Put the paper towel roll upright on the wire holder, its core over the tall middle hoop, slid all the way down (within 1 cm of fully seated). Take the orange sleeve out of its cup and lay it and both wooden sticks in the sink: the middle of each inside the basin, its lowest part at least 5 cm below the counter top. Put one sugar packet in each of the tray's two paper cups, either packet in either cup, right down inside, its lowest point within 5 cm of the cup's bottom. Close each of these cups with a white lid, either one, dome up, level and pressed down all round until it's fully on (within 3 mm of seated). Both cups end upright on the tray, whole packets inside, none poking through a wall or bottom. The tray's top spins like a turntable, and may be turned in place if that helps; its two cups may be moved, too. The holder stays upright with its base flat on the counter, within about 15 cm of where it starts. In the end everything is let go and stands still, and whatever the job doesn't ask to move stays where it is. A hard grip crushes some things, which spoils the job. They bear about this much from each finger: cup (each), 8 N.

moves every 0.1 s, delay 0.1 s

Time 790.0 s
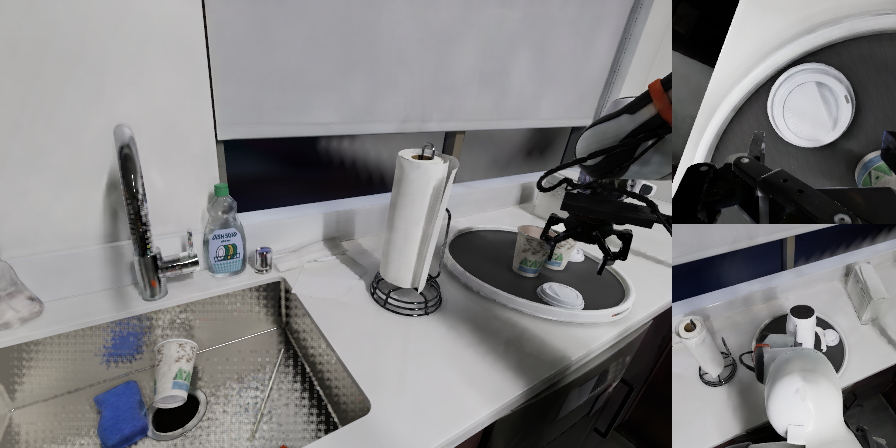C523 R635593409500600499421501561082e636464309

R499510499
R498507499
R498505499
R497505500
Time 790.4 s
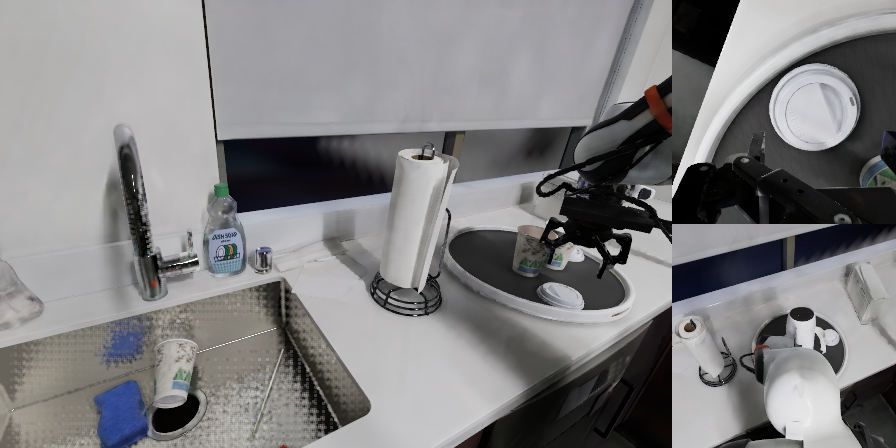C523 R635594409501600499421501561082e635464310

R497505500
R497504499
R497503499
R498502499
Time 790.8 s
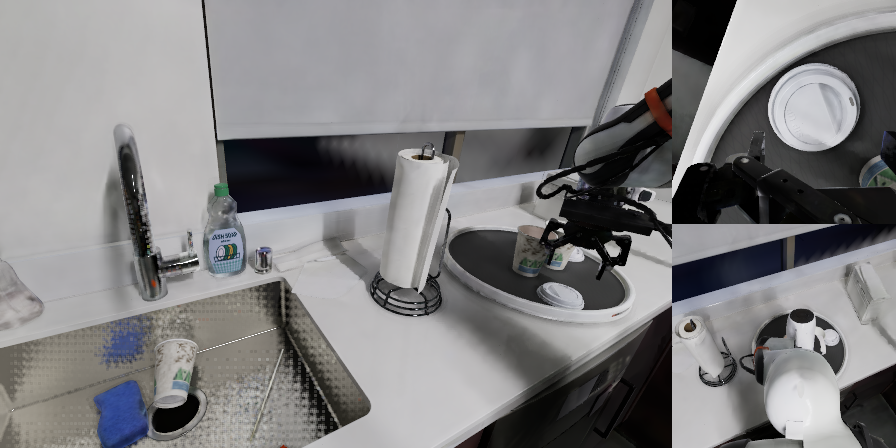C523 R634595409500600500421500562082e635464310

hold
hold
hold
hold
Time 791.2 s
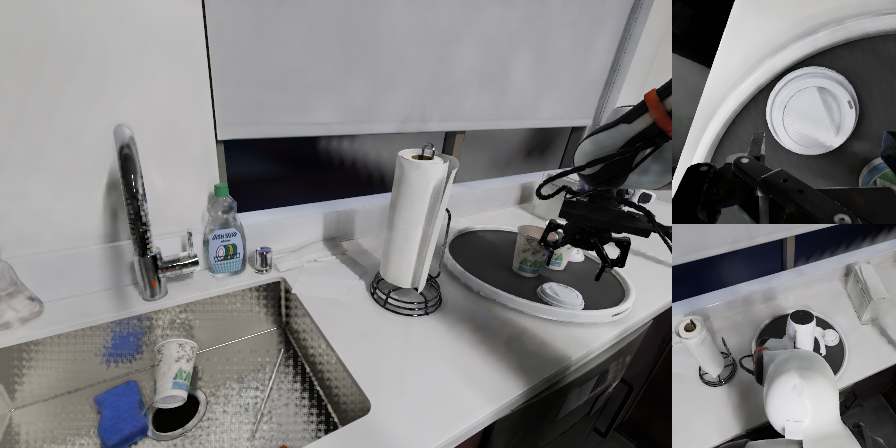C523 R634596409500600500422499562082e635464310

hold
hold
R499511500
R498519499
R499526499
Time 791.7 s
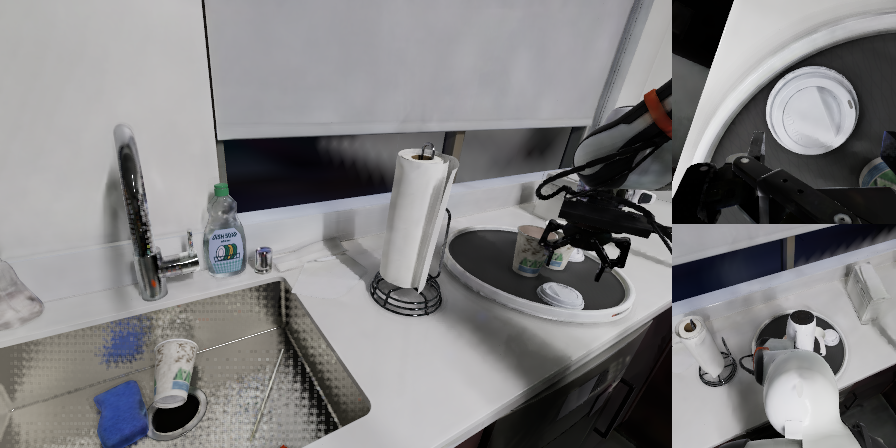C523 R634597409499600501423499563082e635465311

R499527499
R499523500
R498518500
R498514501
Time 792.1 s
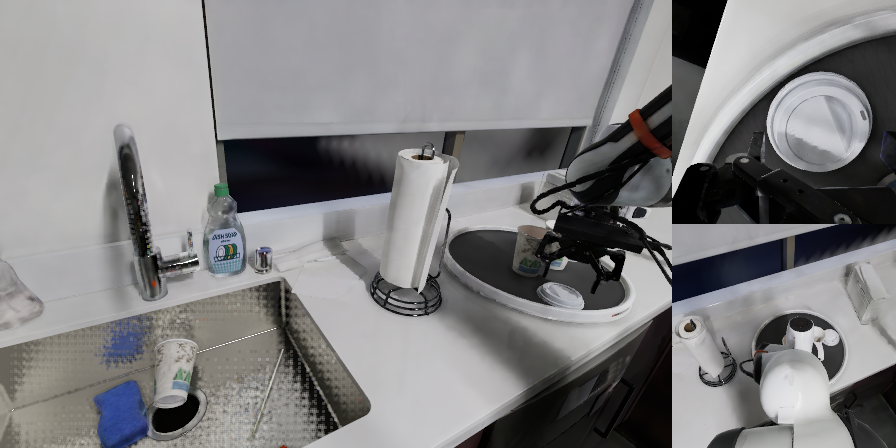C523 R634604408500600501423500564082e633466314

R497508501
R498507501
R498507501
R498509501
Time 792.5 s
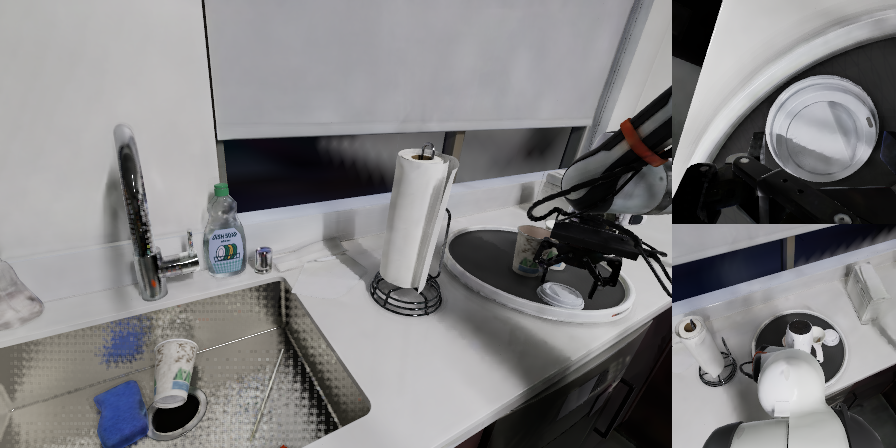C523 R634607408500600501423500564082e632468316

R498510500
R499509500
R499506500
R499503500
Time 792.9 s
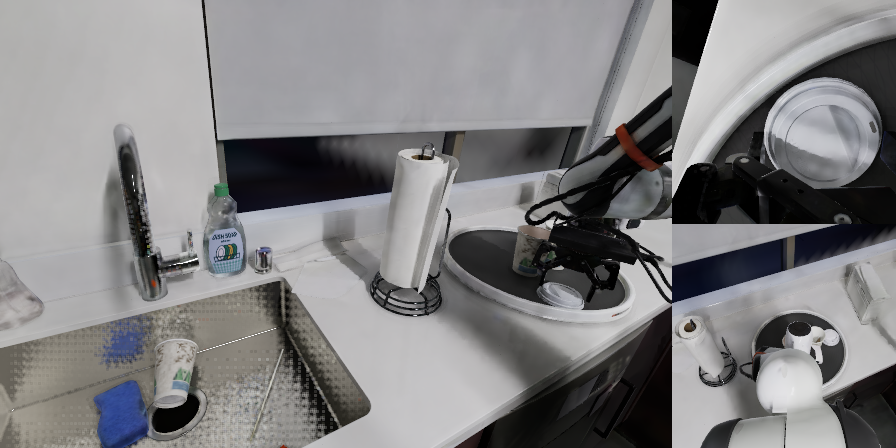C523 R634609408500600500423500564082e631468317

hold
hold
hold
hold
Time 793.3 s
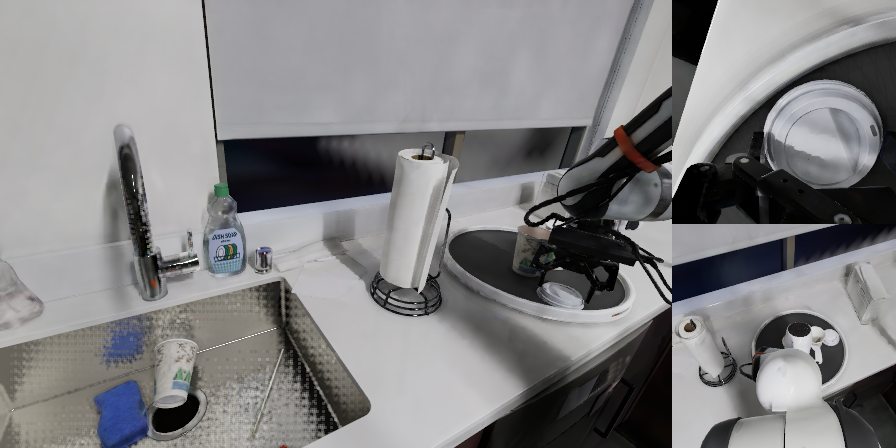C523 R634609408500600500422500563082e631469317

hold
hold
hold
hold
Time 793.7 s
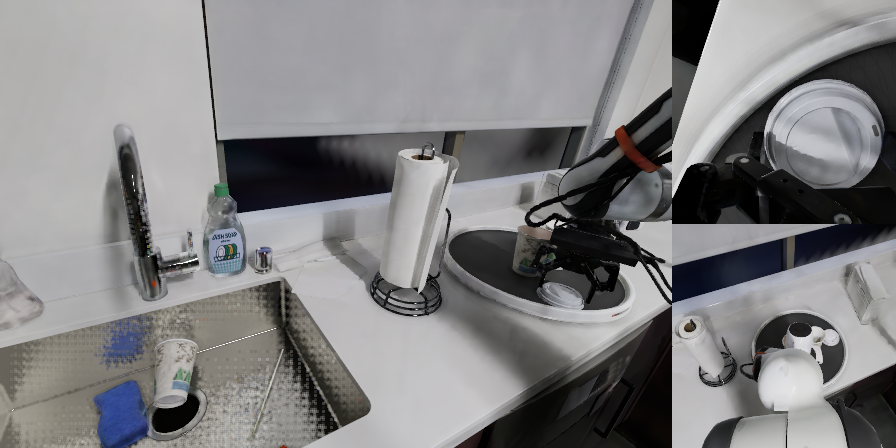C523 R634609408500600500422499562082e631469318

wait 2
R500499501500500500460
R500499501500500500460
R500499501500500500460
R500500500499500500460
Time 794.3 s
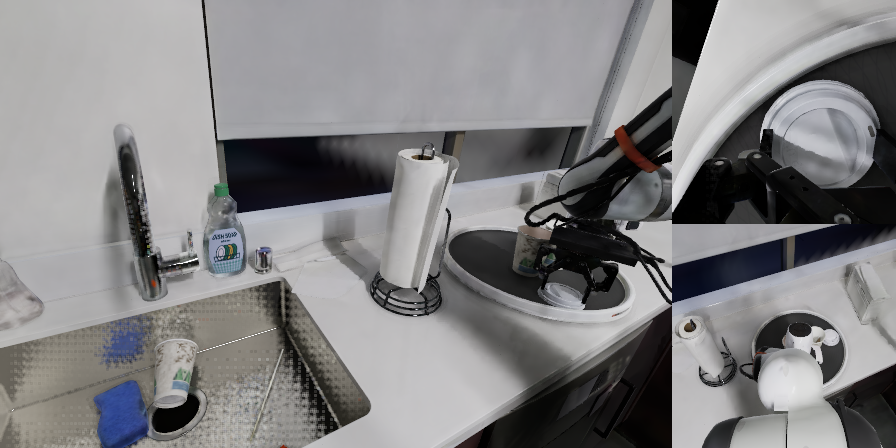C523 R634609408500600501422499562070e631469318

R500500500499500500460
R500500500499500500460
hold
hold
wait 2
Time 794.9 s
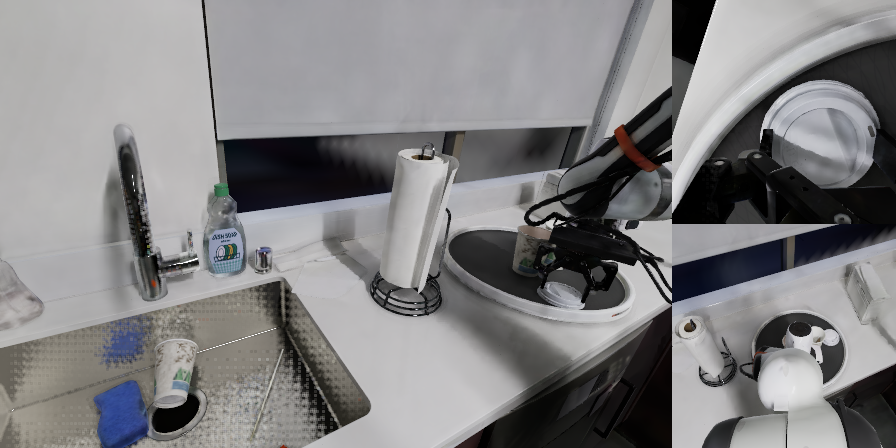C523 R634609409500600501422499562070e631469318

hold
hold
hold
hold
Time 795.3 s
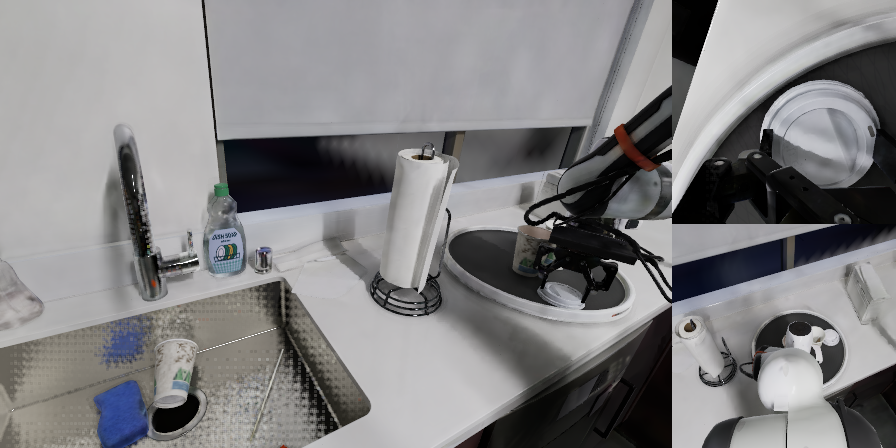C523 R634609408499600500422500562070e632468318

R501477500
R500452500
R501428500
R501411497
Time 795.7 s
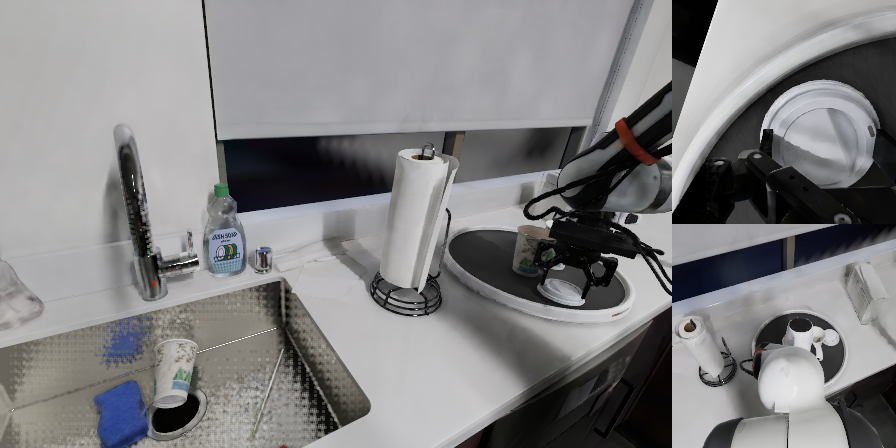C523 R633602410499600498421500562070e633467314

R501429493
R499435502
R498442514
R497460529501502497490
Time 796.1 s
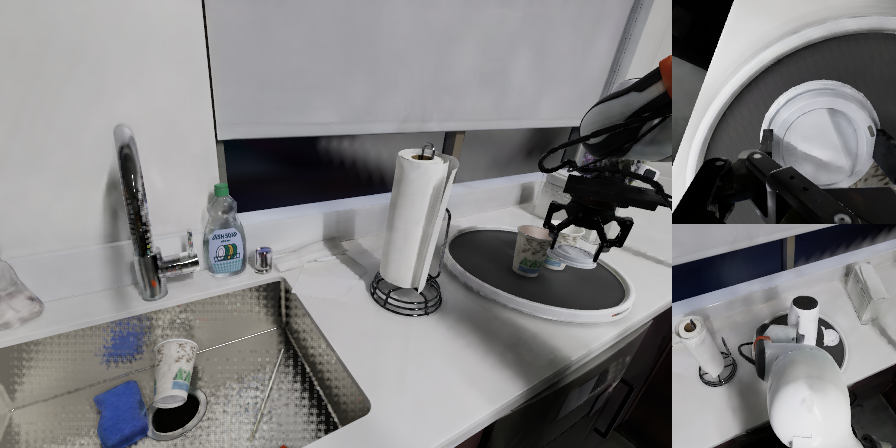C523 R632581412496600499421497561070e637463306

R497475540501502496490
R497490545500502496490
R497501539499503496490
R497507538499503497490
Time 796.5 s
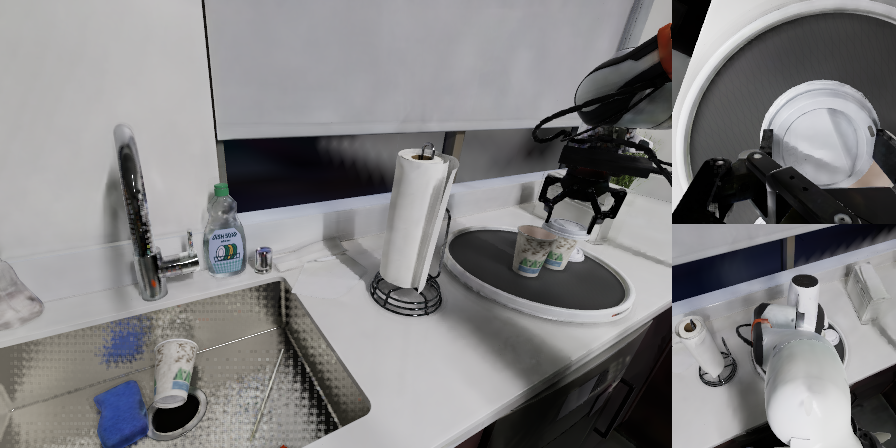C523 R631573421497600501421497561070e636464308

R497507534499502497490
R498504531
R499500526
R500498522
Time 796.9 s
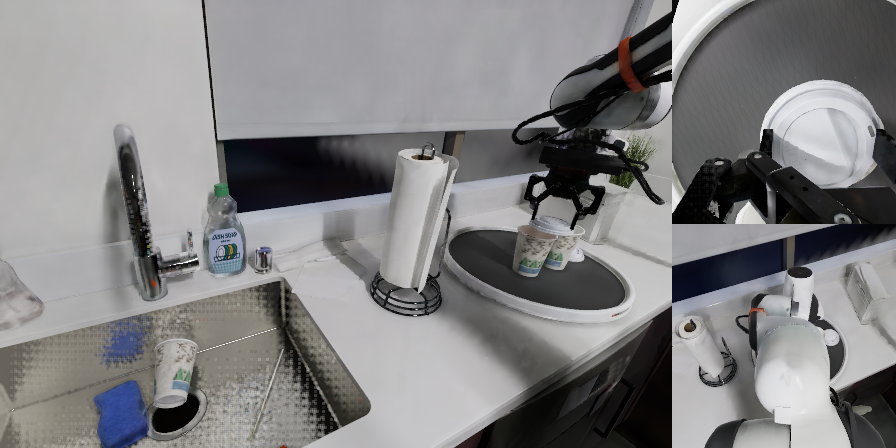C523 R630575430499600500421499561070e632468317

R501498518
R501498515
R500499514
R500499513
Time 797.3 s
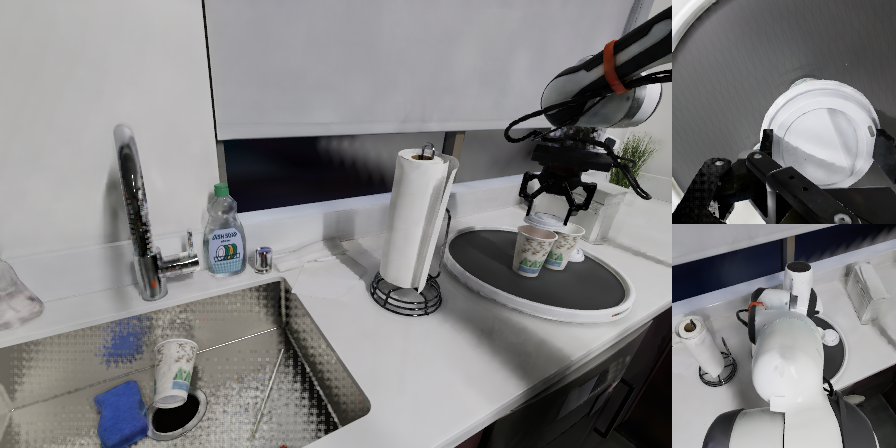C523 R629575435499600500421500562070e631471321

R499499513
R500499511
R500499508
R501499505
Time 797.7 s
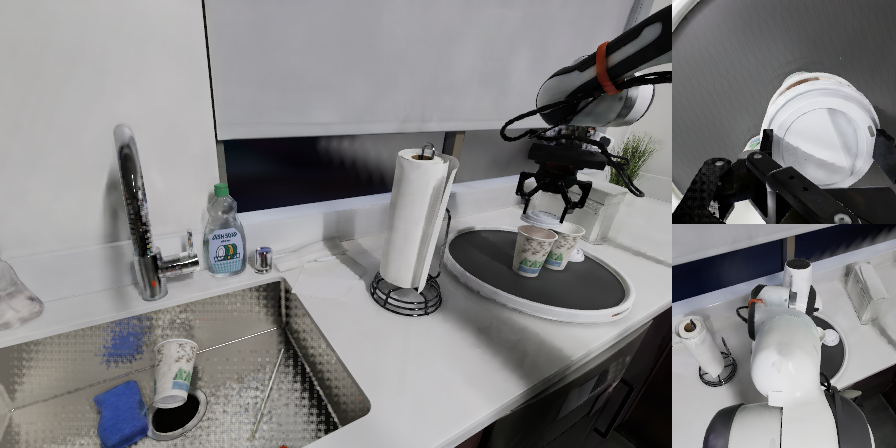C523 R629575438499600500421500562070e630472323

R501499503
R501499502
R501499502
hold
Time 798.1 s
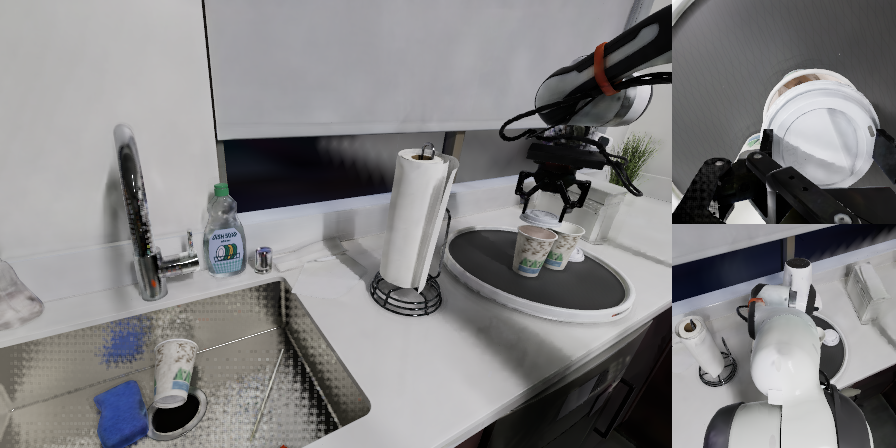C523 R629574439499600500421500562070e630473324

hold
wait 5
R499506497
R498512494
R498516493
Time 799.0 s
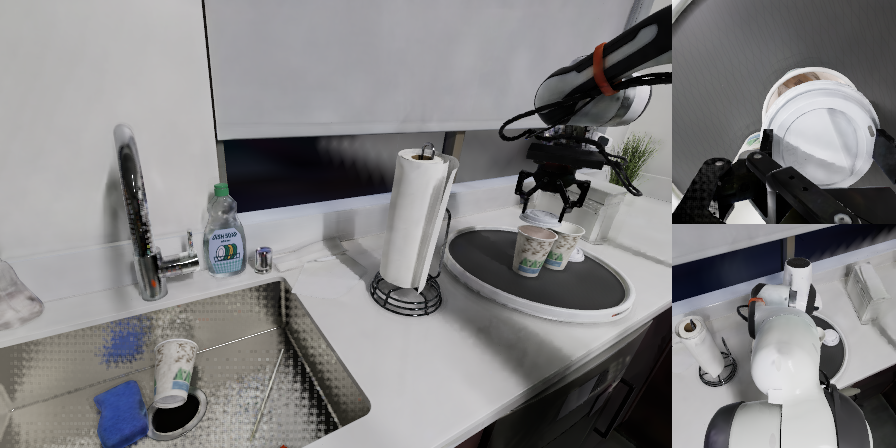C523 R629575439499600499421500562070e630473324

R498514493
R499513496
R499511498
R500511498
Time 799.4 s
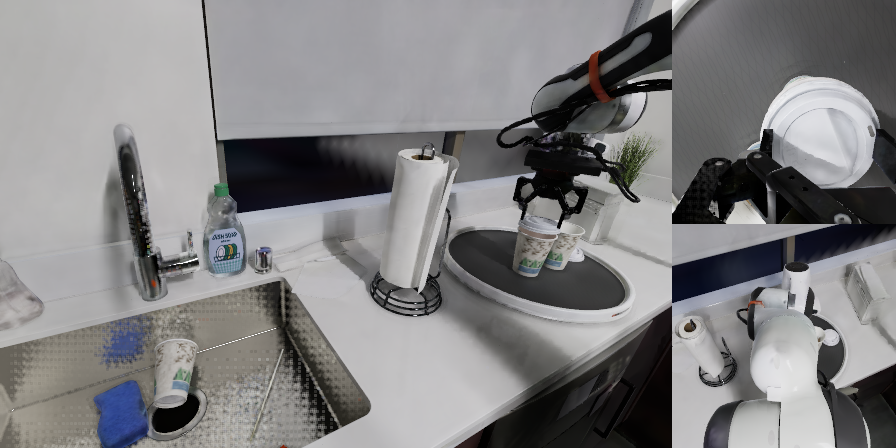C523 R628578437500600498421501562070e629474325

R499512499503501501490
R499510499503501501490
R499510498
R499510496
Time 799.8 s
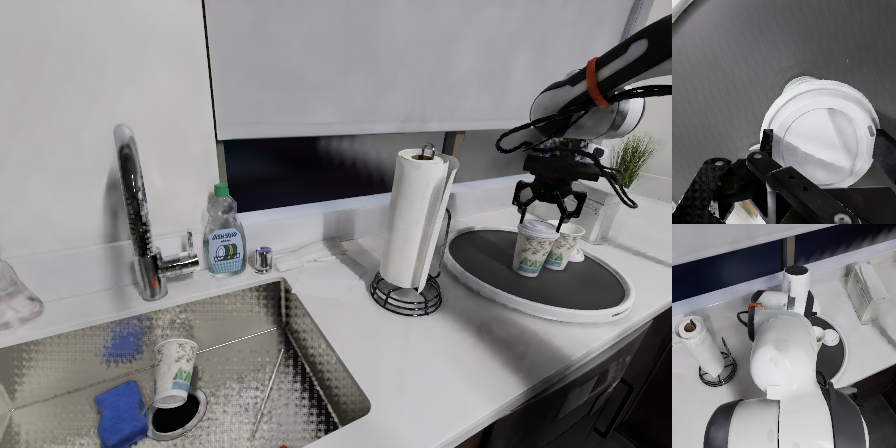C523 R629581437500600498421501562070e629474325

R499508496
R499507496
R499506497
R499505497
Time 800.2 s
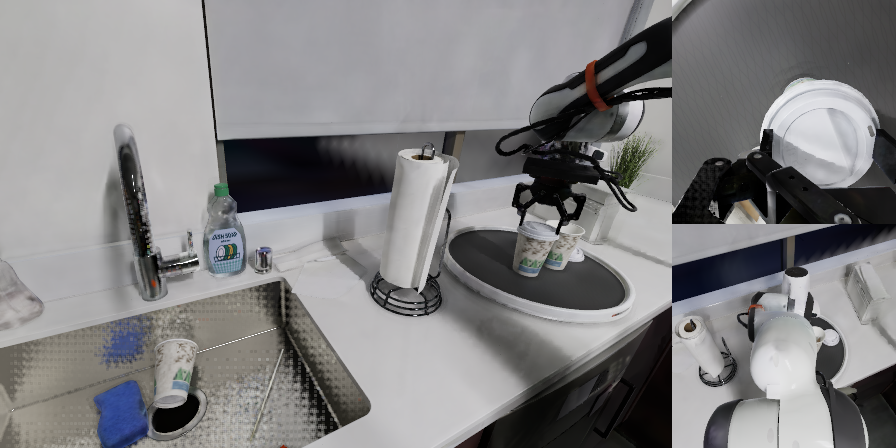C523 R629582437500600499421501562070e629474325

R499503497
R500504495
R500504495
R500504495
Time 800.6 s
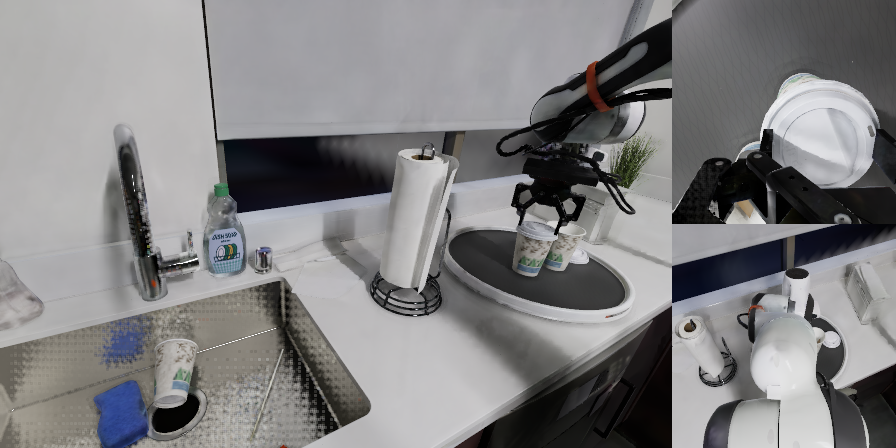C523 R628582438499600500422499562070e629474325

R500503495
R501503495
R501503495
R501503496
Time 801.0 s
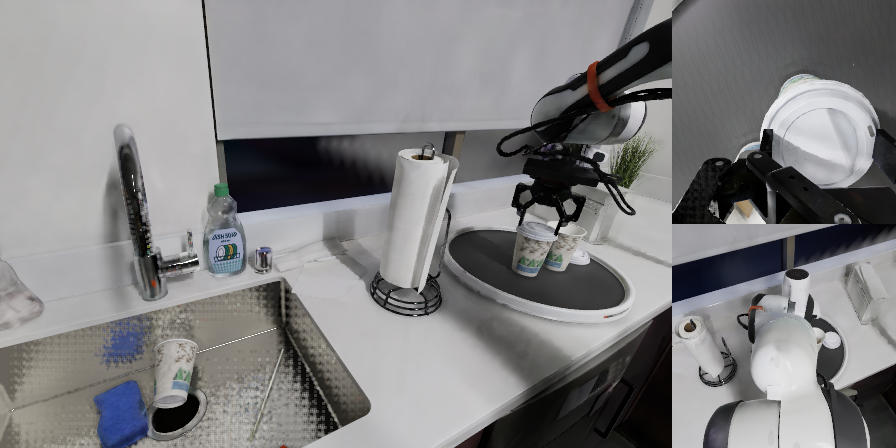C523 R628582438499600501422499562070e629474325

R501503496
R501503496
R500501497499500500514
R500500498499500500513
R500498499499500500513
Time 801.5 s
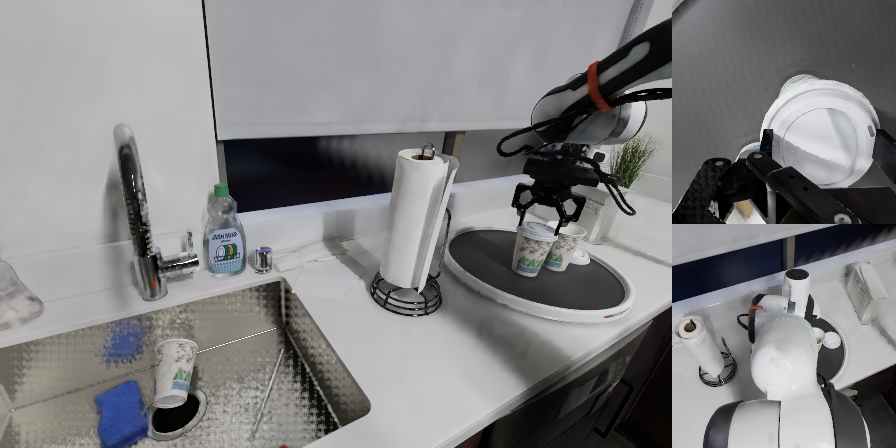C523 R628583437499600501422499562072e629473325

R500496500499500499509
R500494502
R499494502
R499494502
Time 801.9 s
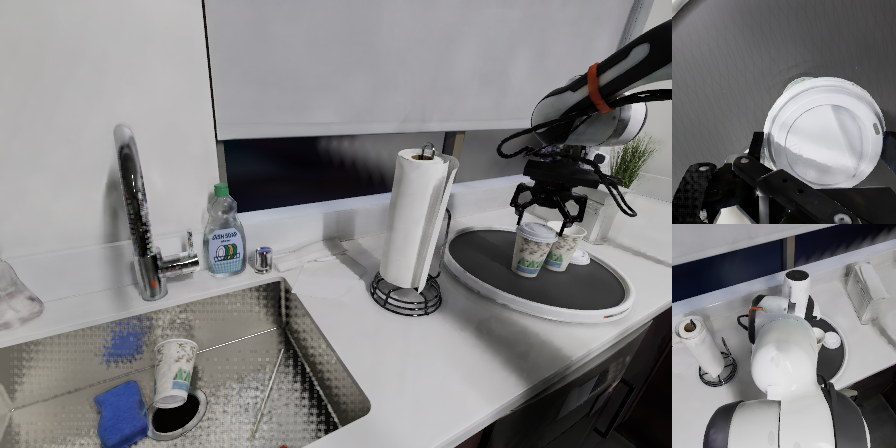C523 R628583437499600500422499562082e629473325

R499494502
R499494502
R500494502
R500495501
R501496500
R502498499
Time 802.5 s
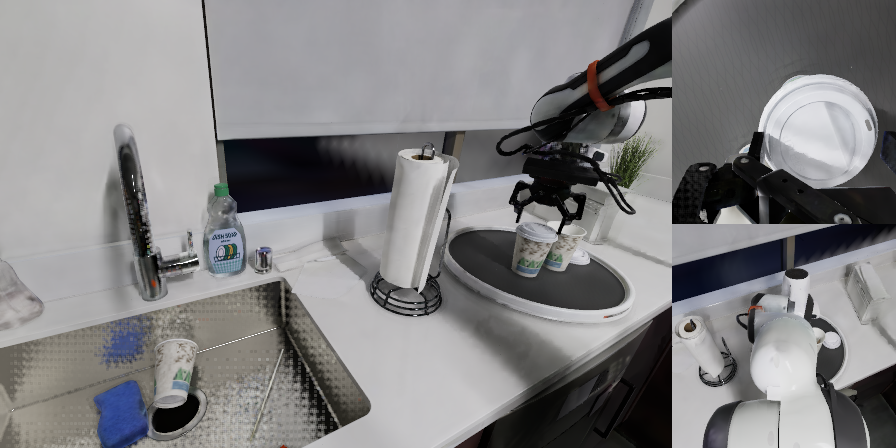C523 R628582437499600500422499562082e629473325

R502500499
R503501499
R503501500
R503501500
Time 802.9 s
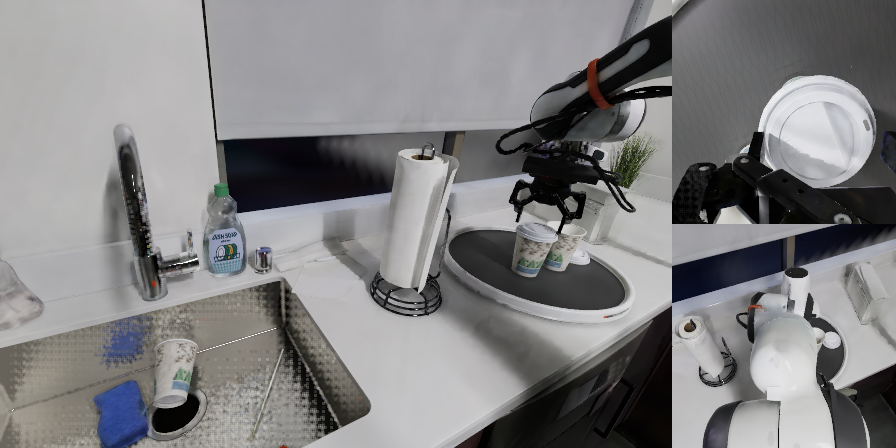C523 R628582437499600500422499562082e629473325

hold
hold
hold
hold
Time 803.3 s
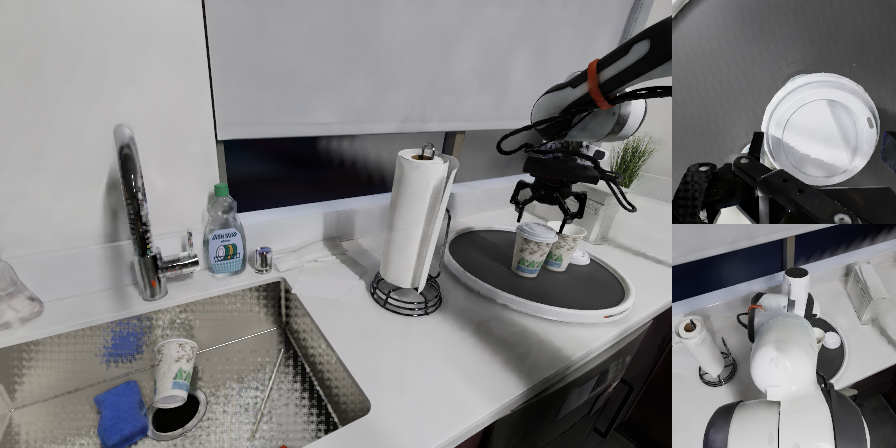C523 R628581437500600500422500562082e630473325

hold
R513491506
R526482513
R537484519
R544490524
R546500526
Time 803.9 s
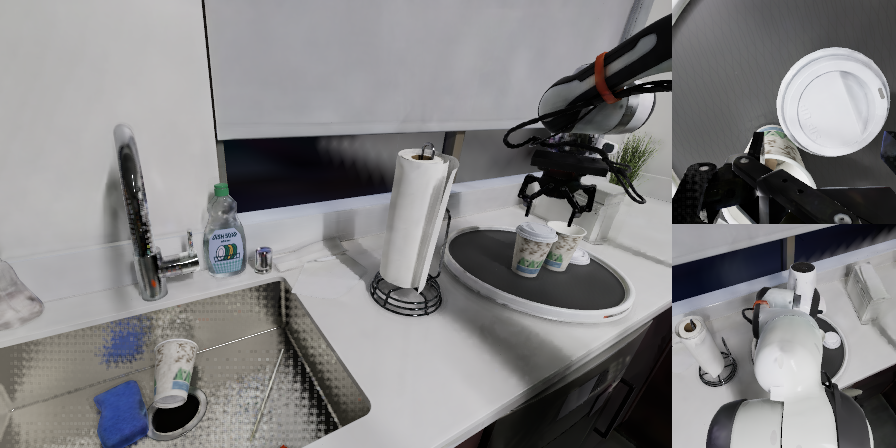C523 R637576440501600500423501564082e631474326

R545507527500497502500
R542511529500497502500
R539511530500497503500
R537509530500497504500
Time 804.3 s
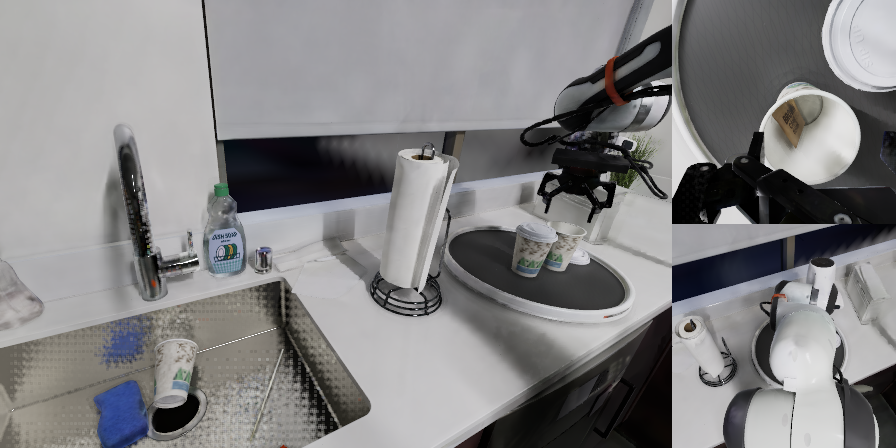C523 R650577445503600500423502564082e634477330

R537508530501497504500
R538507531501497504500
R537512530501497504500
R535517529501497504500
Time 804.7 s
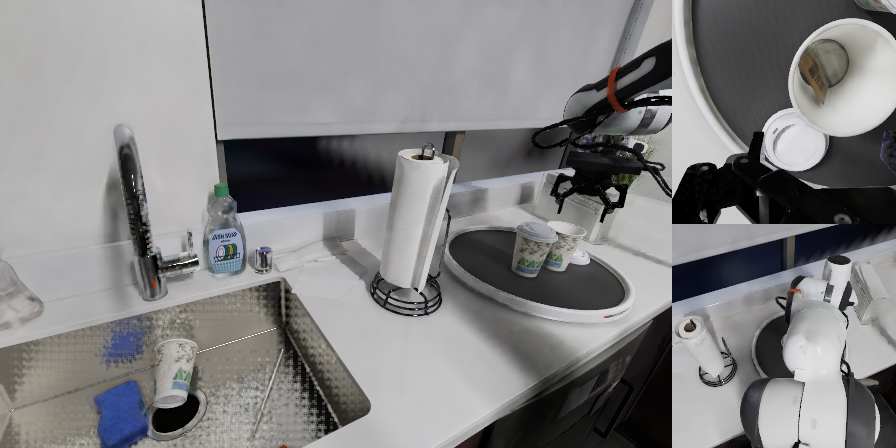C523 R665579452503600499423503564082e638485338

R531521528501497505500
R520518523501497505500
R509521518501497505500
R501522514502497505500
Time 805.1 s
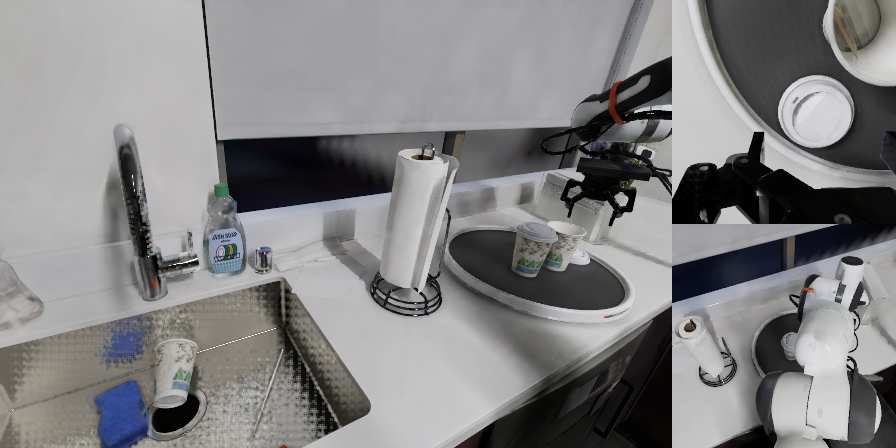C523 R675585457504600498423504564082e642491344

R496522511502497505500
R496520510502497505500
R498517511503497505500
R499515512504498505500
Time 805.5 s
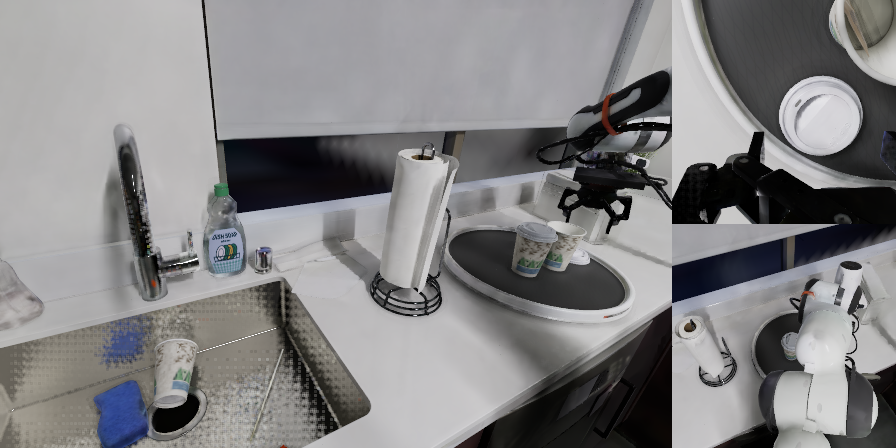C523 R674590457504600497423505563082e642494346

R500513512504498505500
R499513511504498505500
R499513511504497505500
R499512511504497505500
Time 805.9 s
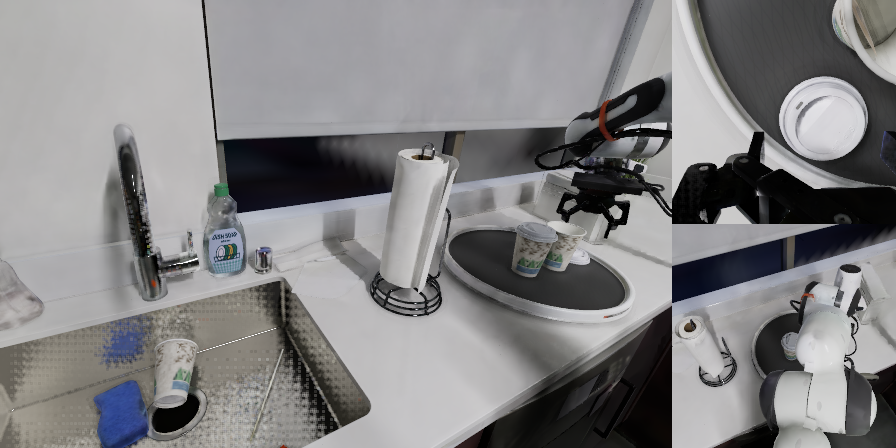C523 R675593457504600496423505563082e642496347

R499510511504498505500
R498507511504498505500
R498505511504498505500
R498503511504498505500
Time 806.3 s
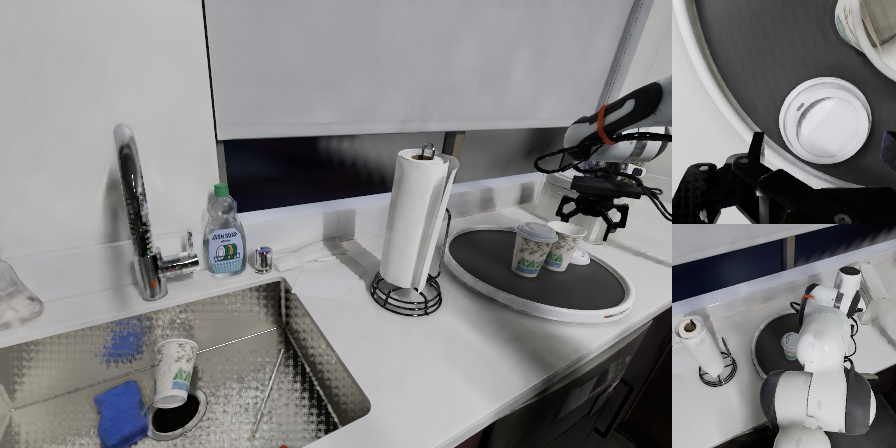C523 R675595457504600496423505563082e642497347

R498503511504498505500
R499503508503498504500
R500503505502499503500
R500502503
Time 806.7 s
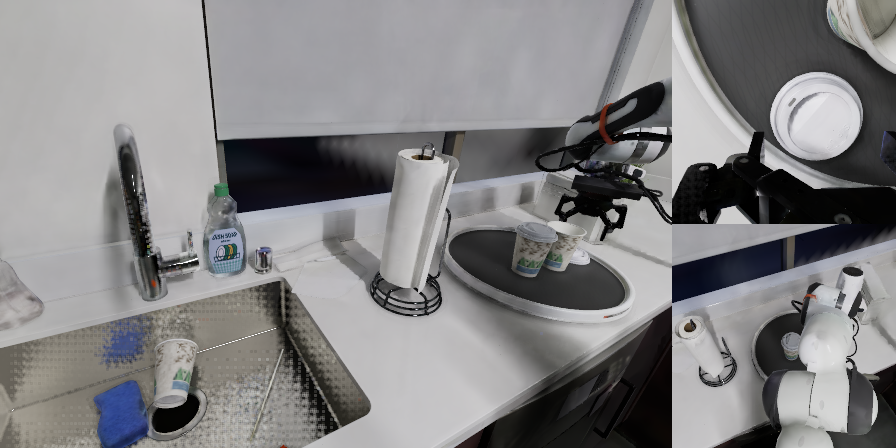C523 R675596459500600499422500562082e643497348

R499501501
hold
R498499500
hold
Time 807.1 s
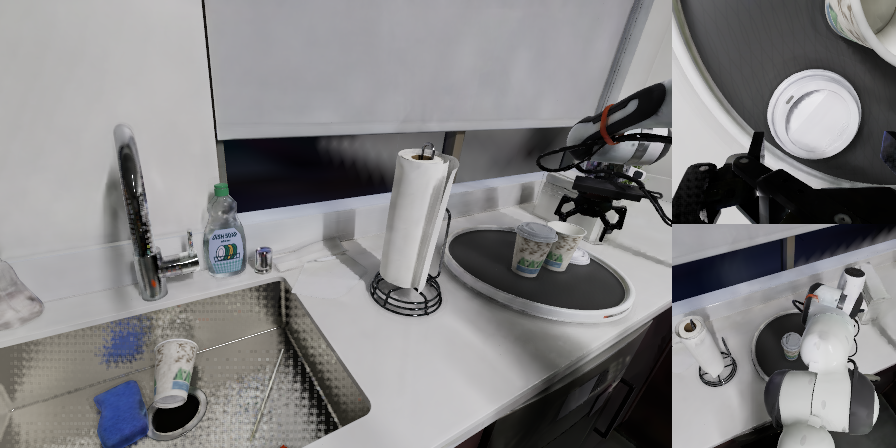C523 R675596460499600500422499562082e644498348

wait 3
R500511500
R499520500
R499526501
R499527502
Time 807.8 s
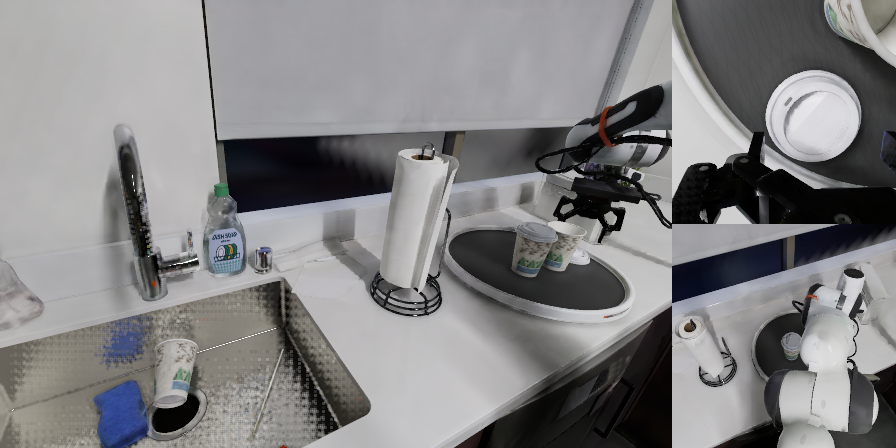C523 R674599460499600500422499562082e644499349

R500523501
R500517501
R500512501
R500507501
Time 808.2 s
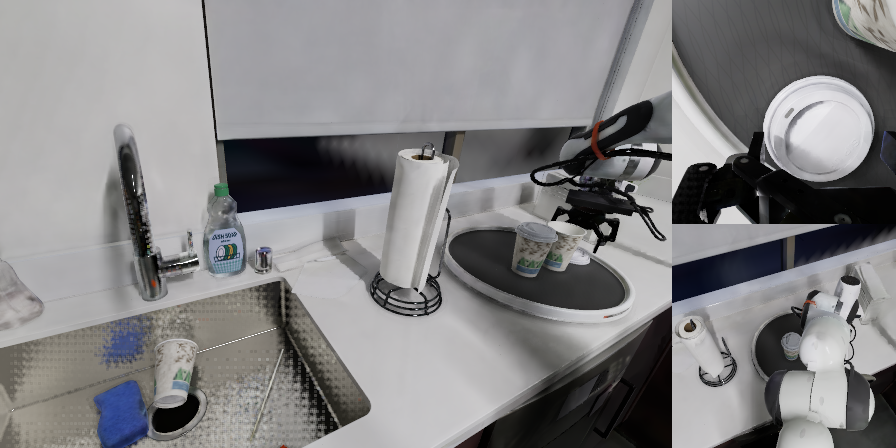C523 R674606460499600499422500562082e644502350

R500506501
R500507501
R500509501
R500510501
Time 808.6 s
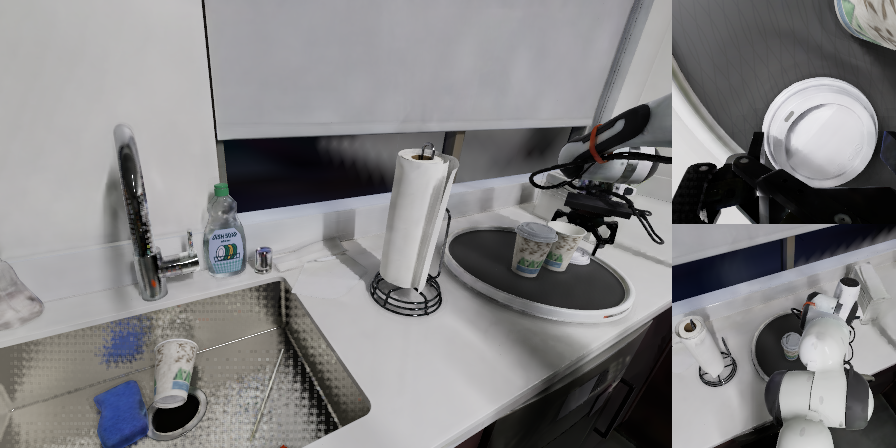C523 R674608460499600500422500562082e644503351

R500508501
R501505501
R501502501
hold
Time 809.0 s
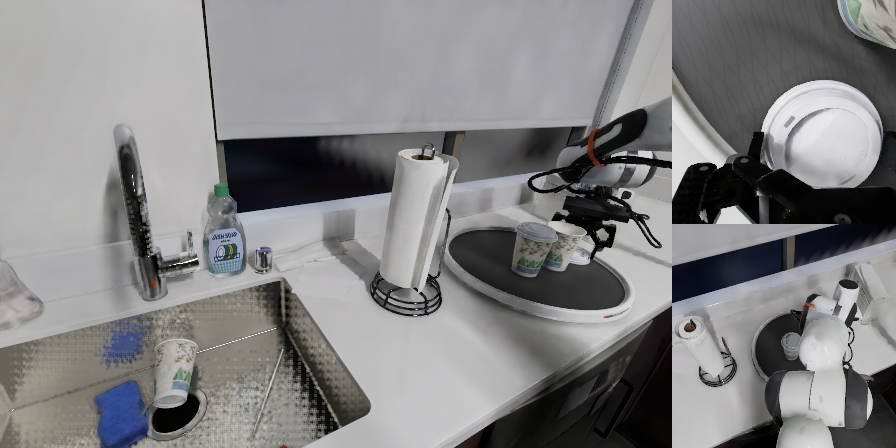C523 R674610460499600499422500562082e644504351

hold
hold
R500500501500499500460
R500500500500499500460
R500500500500500500460
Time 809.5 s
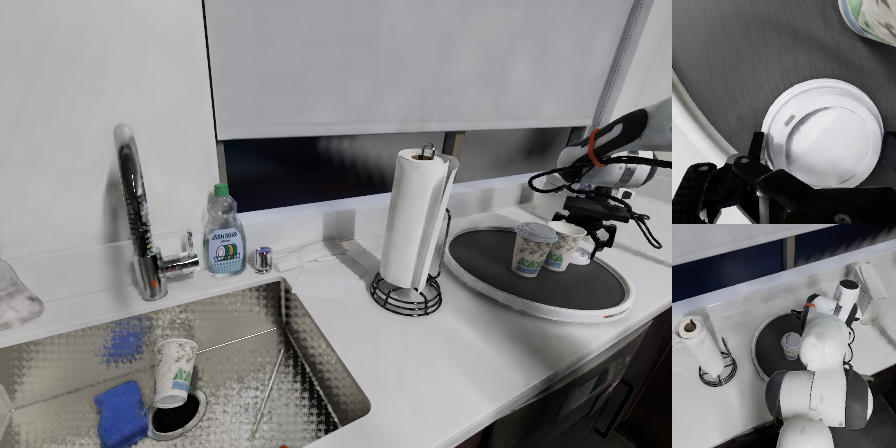C523 R674610461499600500422499562070e644504351

R500500500500500500460
R500500500500500500460
R500500500500500500460
hold
